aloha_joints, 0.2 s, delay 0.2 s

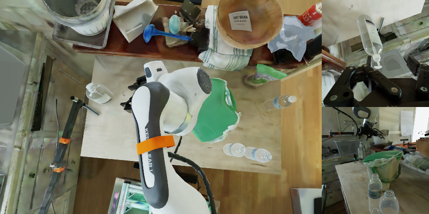R joints 45 -5 -32 -115 44 108 -82, 492 277 308, -13 68 -72, -96 9 25, 71. Camera 384 120 995, 14 3 -99, 23 -97 0
[0.794, -0.091, -0.563, -2.011, 0.766, 1.884, -1.426, 0.80]

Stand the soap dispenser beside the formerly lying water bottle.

[0.832, 0.020, -0.535, -1.939, 0.895, 1.933, -1.649, 0.74]
